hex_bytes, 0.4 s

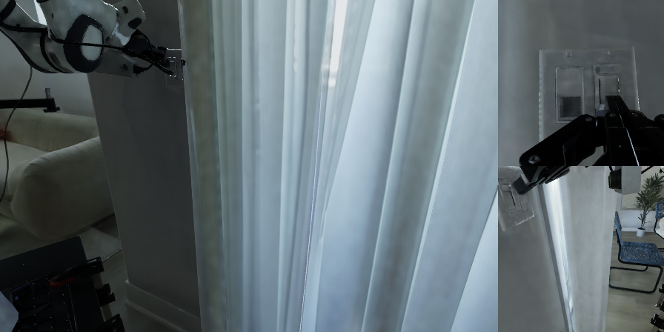R -249 70 950, 40 48 78, -87 -7 48, 0. Camera 510, -1 39 92, 100 2 0

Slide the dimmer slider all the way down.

7E47EB8707EA7FE823FFF
